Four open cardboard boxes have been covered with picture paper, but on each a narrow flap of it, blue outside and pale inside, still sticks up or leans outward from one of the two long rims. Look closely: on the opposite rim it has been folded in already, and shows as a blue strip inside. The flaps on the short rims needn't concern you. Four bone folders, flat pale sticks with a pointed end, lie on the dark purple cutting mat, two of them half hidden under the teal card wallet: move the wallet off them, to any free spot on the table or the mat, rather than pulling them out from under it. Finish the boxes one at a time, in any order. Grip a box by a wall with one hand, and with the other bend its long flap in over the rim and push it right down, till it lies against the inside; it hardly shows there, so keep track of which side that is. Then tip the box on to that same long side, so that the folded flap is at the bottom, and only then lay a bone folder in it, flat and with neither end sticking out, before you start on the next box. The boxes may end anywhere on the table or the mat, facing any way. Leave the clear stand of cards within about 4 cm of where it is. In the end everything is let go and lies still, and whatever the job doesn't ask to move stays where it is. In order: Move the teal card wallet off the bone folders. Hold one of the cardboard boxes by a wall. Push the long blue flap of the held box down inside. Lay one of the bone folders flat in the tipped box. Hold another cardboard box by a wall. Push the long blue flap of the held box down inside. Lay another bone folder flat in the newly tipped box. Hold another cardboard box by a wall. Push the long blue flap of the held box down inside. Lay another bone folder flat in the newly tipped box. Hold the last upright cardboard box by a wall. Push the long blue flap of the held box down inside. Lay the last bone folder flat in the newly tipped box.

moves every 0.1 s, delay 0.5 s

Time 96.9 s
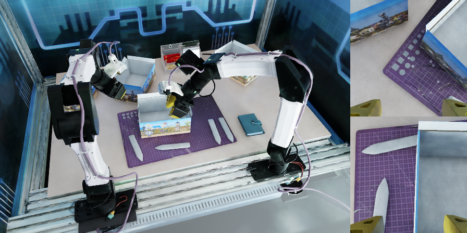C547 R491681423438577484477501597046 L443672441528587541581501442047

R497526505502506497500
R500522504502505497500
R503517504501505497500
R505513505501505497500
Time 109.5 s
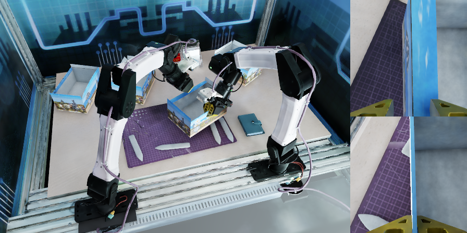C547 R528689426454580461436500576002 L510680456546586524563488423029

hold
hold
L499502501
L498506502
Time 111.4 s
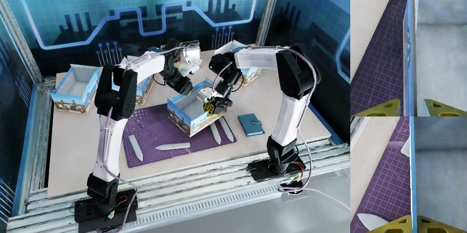C547 R528689427454580462436499576002 L511685456546585526563489423015

R499500498 L498511499498500501516
R499500498 L498511498498500501516
R499499498 L499509498498500501510
L500505501
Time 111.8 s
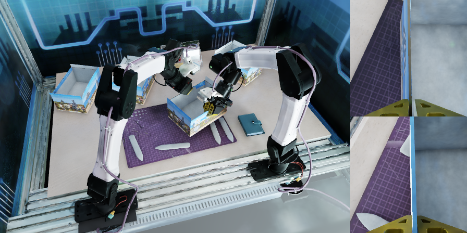C547 R528689427454580463436499577002 L511685456546585526563490423005

L501502502
L501501502
L501501502
L501501502
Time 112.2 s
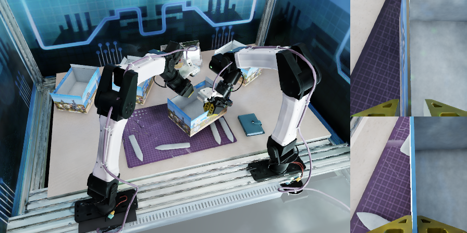C547 R528689427454581462436499577002 L511687455546585525563489423019

L501501502
L501501502
L501500502
L501498502
L501497502
L501497502
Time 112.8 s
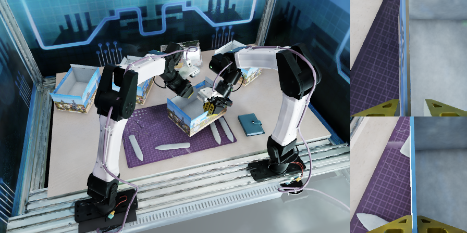C547 R528689427454580462436499576002 L511687455546585525563489423020

L501498501
hold
hold
hold
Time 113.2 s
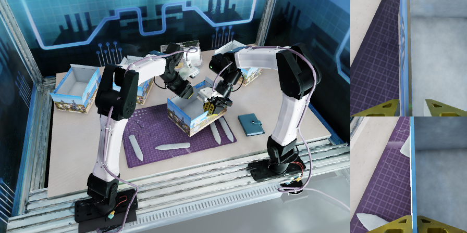C547 R528689427454580462436499576002 L511688455546586525563489423020

L499484500
L499469500
L499461498
L496461492497500502508
L492466486494500503508
L491471484492500504505
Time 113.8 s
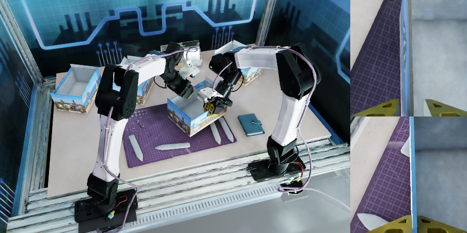C547 R528689427454580462436499576002 L511687455546585525563489423020

L478487491492500504500
L464504497491500505500
L457515500490500505500
R497499501497506498500 L454515505493495503500
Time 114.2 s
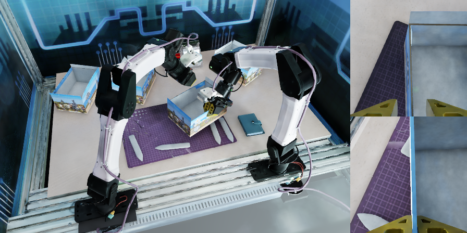C547 R528689427454580462436499576002 L513672459549582531562493422025

R493496503495512497500 L459509506498491501500
R492496504494514497500 L468505502500491499500
R488494505494516497500 L466499505503488499508
R485493506494518498500 L462484511509484498508
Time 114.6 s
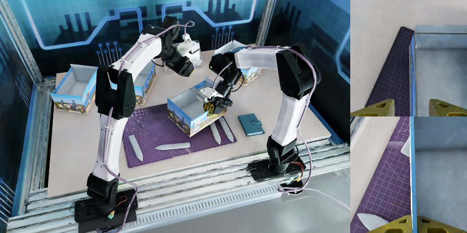C547 R528689427454580462436499576002 L508664461547583532564493424027

R484492507495516499500 L464477513511484498500
R483491510496517500500 L460477515511482499500
R482489513496518500500 L459481517511481499500
R482490513497516500500 L462486513509483499500
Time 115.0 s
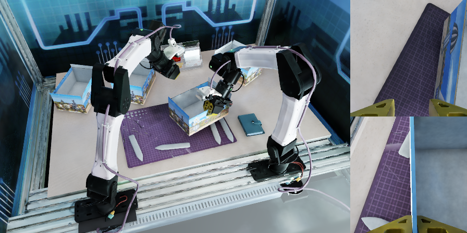C547 R528689427453580462444506582002 L495672464541586530571491430029

R481488514496517501500 L459487514509482499508
R481488515496518501500 L458484516510481499508
R482490514496516502500 L462482513510482499500
R482489516496517502500 L460482514511481500500
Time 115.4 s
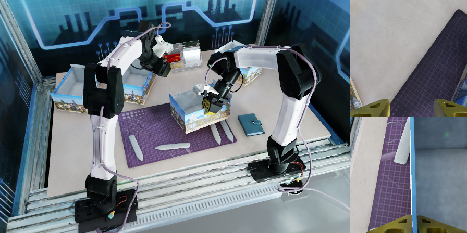C547 R526687427451579463459516590002 L485670470536583542581494442035

R481488518496518502500 L458481514511480500500
R481488518497516503500 L461482513511482500500
R480488520496518503500 L471482507509487500500
R479488523494521503500 L483482501507492500500
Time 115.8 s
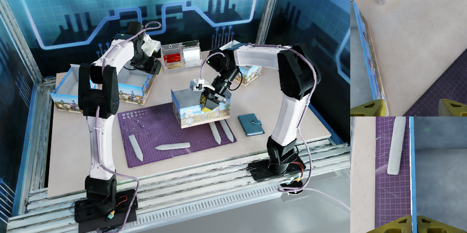C547 R523685430448578466475524594002 L474671475529581552590497456042

R479487527493523504500 L492482497506496500500
R478487530493525505500 L495482496505497500500
R479488533493526506500 L495483494504497500500
R479488535493526506500 L495484494504498500500
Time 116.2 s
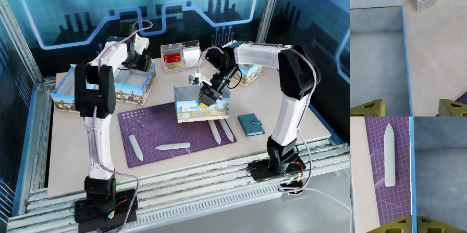C547 R520682433444577469492532594002 L463671481519577561596499471042

R480488538493526507500 L496485495504498500500
R481487541494527508500 L497490497503499500500
R483488544494528509500 L497497500
R484488545495528509500 L498503500
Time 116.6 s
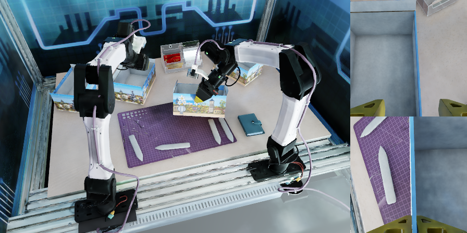C547 R517679437438574475512541590002 L461670482517576563597500475042

R485489545495527510500 L498505500
R487490545495527510500 L499505500
R489492546496528511500 L500504500
R491493546496528511500 L500503500
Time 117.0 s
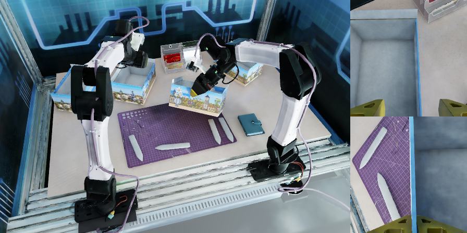C547 R513676443431570483532551579002 L460665481516573566597501476042

R493496546497529511500 L500503500
R495495547498529510500 L500503500
R497495549500530511500 L500503500
R499492551502531511500 L500503500
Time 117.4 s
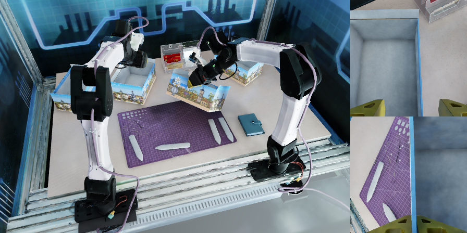C547 R510672451424565494547561564002 L460666481515573566597501477042

R501492551503532512500 L500503500
R502489552504533512500 L500503500
R504487552505533513500 L500502501
R505484552506533514500 L501502501
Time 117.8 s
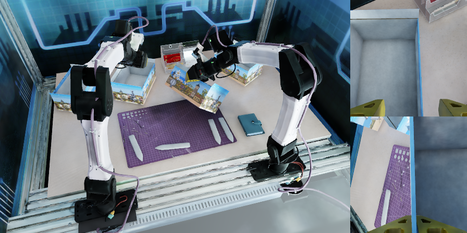C547 R508671459419559506555571544002 L460666481515573566597501477042

R507484551508534514500 L501502501
R508484550508534515500 L501502501
R509484548509534515500 L501502501
R509482547510534516500 L501502501
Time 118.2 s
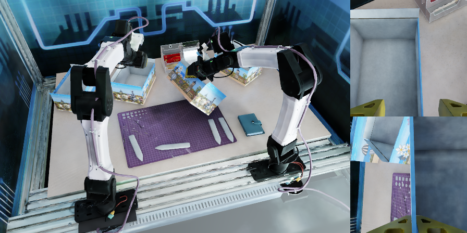C547 R508672467419554522558578524002 L460666480515573566597501477042

R509483545511534516500 L501502501
R508485542511533515500 L501502501
R505488534511527512500
R507490532511525512500
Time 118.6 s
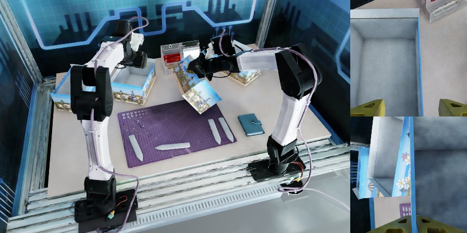C547 R510672475423549540556583506002 L460666480515573566597501477042

R508490529511525511500
R509490528511524511500
R508490524511520510500
R509490523511521510500
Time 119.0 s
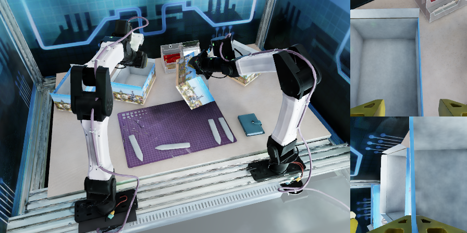C547 R511670483431541559547588494002 L460666481515573566597501477042

R509491523512522510500
R509491522512523511500 L500498500
R509491520511521510500
R510489517511517508500 L500498500
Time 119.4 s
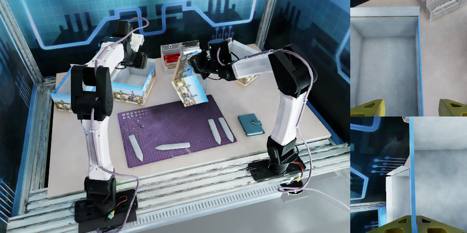C547 R512671488439537570541591488002 L460667481515574566597500477042

R510487514510514507500
R508487512510511506500
R507489511510510506500
R506489510510509505500
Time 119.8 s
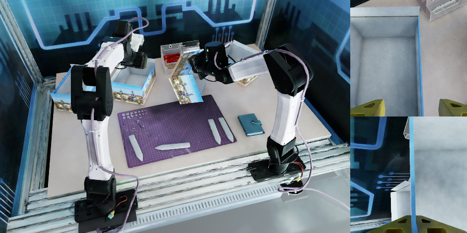C547 R512672491446533578535592486002 L460667481515574566597500477042

R506489509509508505500
R505486508509507505500
R503481508509505506500
R501480506508503505500
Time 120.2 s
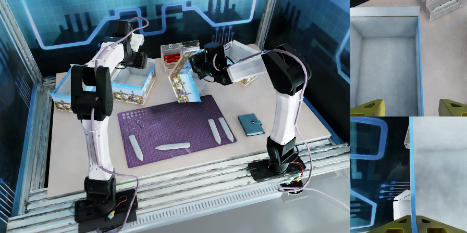C547 R513671492450531581533593485002 L460667481515574566597500477042

R499483504506501504500
R499488502504500503500
R498493501502500502500
R499496500
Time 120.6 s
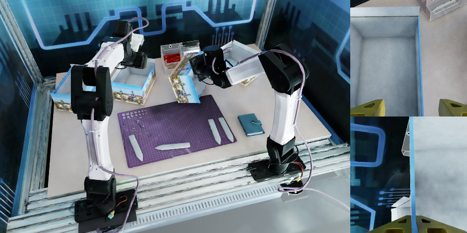C547 R515673493455529585531594485002 L460667481515574566597500477042

hold
hold
R501501504501506503500
R503502509503514506500
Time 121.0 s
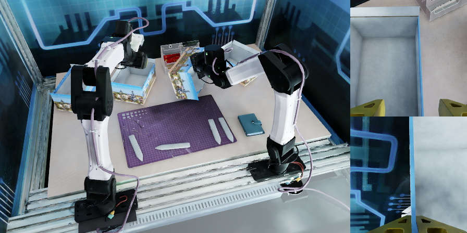C547 R515669495456522587528595489002 L460667481515574566597500477042

R504504512504520509500
R507504514505524510500
R509499516508526511500
R510491517511528512500
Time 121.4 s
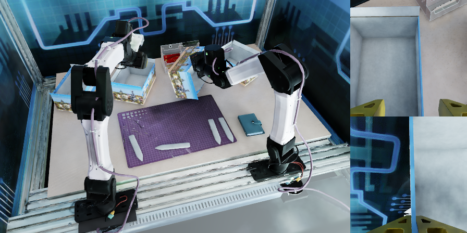C547 R515669495457521588527596490002 L460667481515574566597500477042

R509487517512528513500
R509487515512528513500
R510493514512528512500
R510499512511526510500
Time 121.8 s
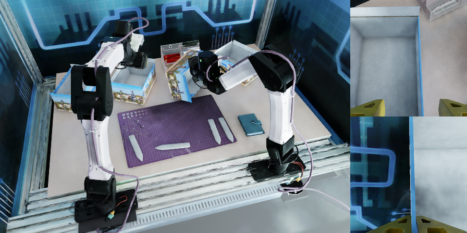C547 R515674496470518594521597487002 L460667481515574566597500477042

R510500509508520507500
R509501505504513505500
R507499503503508503500
R503500504502504502500
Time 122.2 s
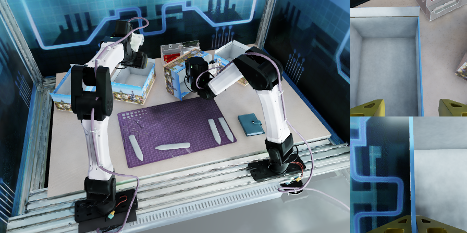C547 R515675500493507599509599493002 L460667481515574566597500477042

R499506504
R497510504
R497510504
R497508504
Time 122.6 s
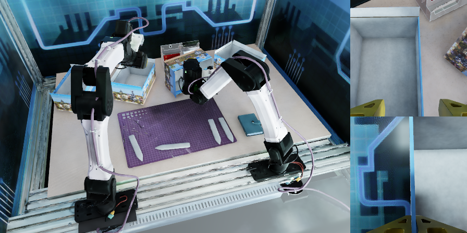C547 R517677502511500599502600500002 L460667481515574566597500477042

R497504504
R497503504
R497503504
R497503504
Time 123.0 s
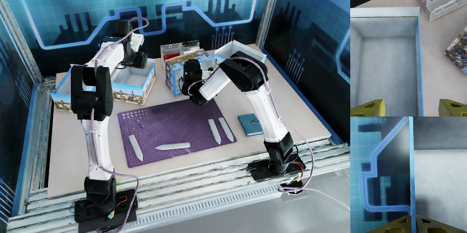C547 R518678502513498599499600502002 L460667481515574566597500477042

R497503504
R497504503
R498504502
R499505501498500497500
